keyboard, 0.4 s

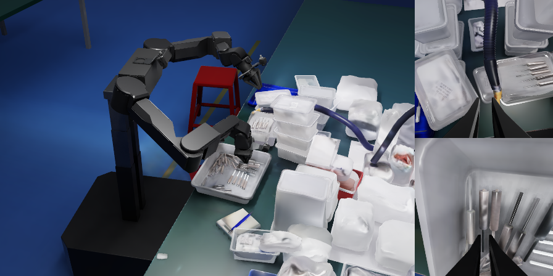R 164 1222 1619, 14 97 18, -27 21 -94, 10. L 233 1022 1907, 59 75 -30, -46 0 -89, 15. Base. Camera 1248, 0 56 83, 100 0 0

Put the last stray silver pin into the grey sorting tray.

R> a1 r4 s1 q1 x1
